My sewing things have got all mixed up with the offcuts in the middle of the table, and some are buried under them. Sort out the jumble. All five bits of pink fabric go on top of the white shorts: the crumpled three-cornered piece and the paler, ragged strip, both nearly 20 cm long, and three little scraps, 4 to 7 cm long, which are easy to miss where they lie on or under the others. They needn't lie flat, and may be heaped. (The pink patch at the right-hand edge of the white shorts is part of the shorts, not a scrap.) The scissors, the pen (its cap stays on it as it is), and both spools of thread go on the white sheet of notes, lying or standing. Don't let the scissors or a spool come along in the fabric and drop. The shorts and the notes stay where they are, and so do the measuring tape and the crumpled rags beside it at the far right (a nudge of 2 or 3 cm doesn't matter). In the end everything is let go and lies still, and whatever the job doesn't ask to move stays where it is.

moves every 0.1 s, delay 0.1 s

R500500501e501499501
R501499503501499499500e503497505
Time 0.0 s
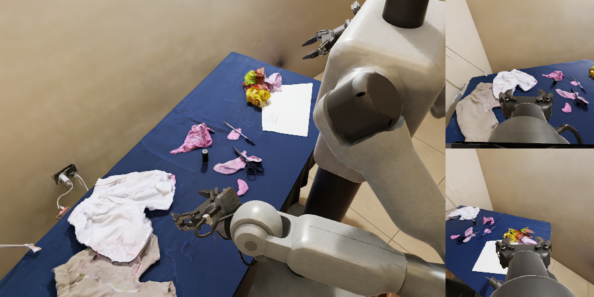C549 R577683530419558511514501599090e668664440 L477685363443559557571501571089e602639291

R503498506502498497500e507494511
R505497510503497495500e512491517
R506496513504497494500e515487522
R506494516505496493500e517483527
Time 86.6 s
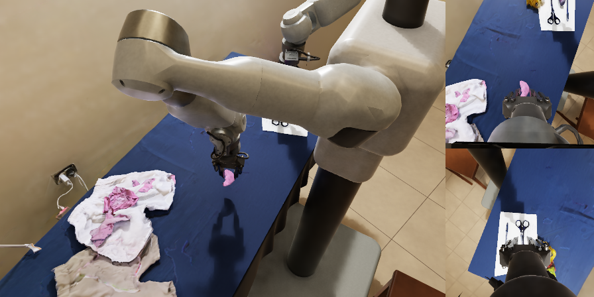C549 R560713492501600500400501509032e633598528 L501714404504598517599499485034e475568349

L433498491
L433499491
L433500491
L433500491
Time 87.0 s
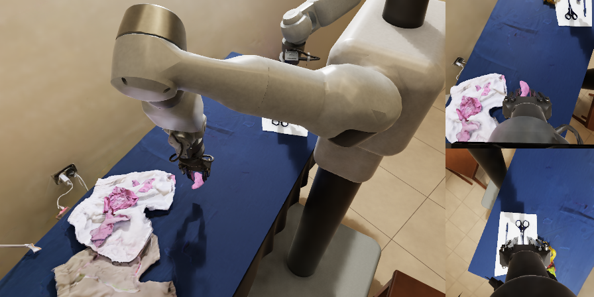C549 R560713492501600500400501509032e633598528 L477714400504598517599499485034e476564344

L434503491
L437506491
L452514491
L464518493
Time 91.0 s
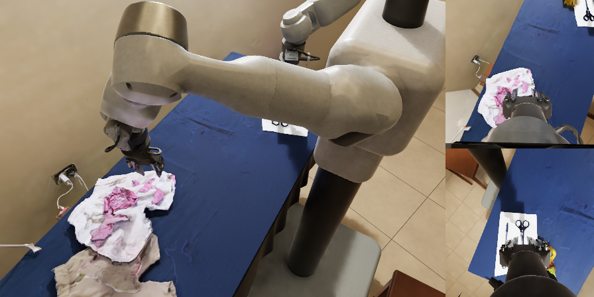C549 R560713492501600500400501509032e633598528 L449701397502598517599500486049e479560338

hold
hold
hold
hold
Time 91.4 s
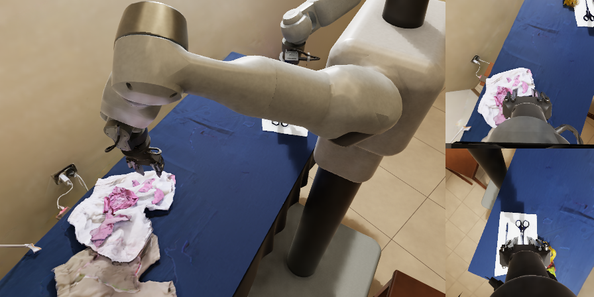C549 R560713492501600500400501509032e633598528 L449701397502598517599500486049e479560338

done
